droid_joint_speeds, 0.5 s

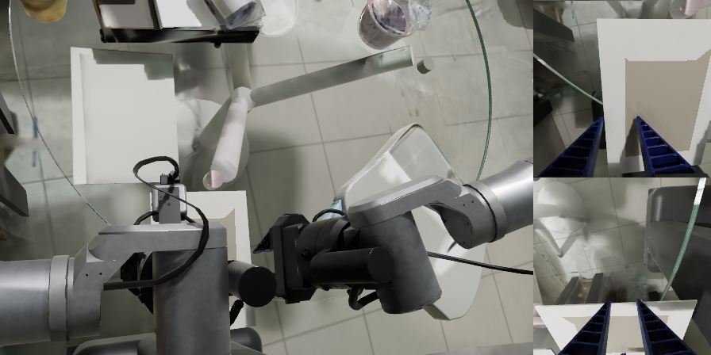R joints -64 -45 100 -126 -39 63 110, 157 -66 16, 0 11 -99, -100 0 0, 34. L joints -33 40 -75 -129 25 88 -1, 162 79 18, 14 -9 -99, 0 -100 9, 44. Camera 147 195 720, 19 -37 -91, -8 -93 36

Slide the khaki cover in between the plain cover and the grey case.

[0.08, 0.04, -0.07, 0.03, 0.00, 0.06, -0.05, 0.67, 0.00, -0.05, 0.00, 0.03, -0.01, 0.02, 0.00, 0.58]
